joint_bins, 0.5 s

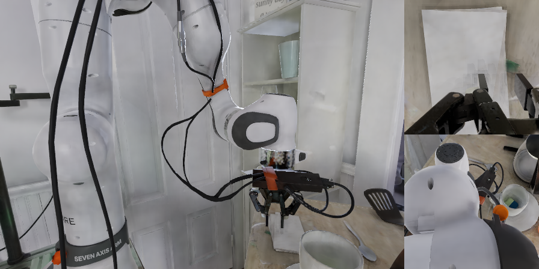R joints -10 5 -7 -150 2 155 -61, 412 -131 29, -1 -1 -100, -68 73 0, 34. Camera -7 -447 390, 52 83 -21, 84 -54 -4

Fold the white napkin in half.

126 82 126 143 117 68 134 255
